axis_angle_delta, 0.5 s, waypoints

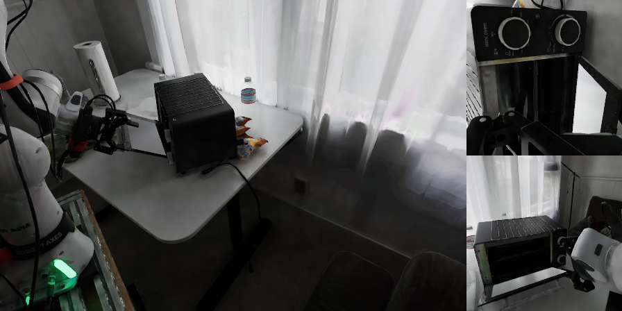R 293 245 148, 80 -20 -57, -55 13 -82, 87. Camera 149 -568 646, 42 66 -62, 81 -58 -7

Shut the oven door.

position: 7.9 -2.8 6.8; rotation: -0.16 -0.98 0.08 2.5; gripper: 8.8
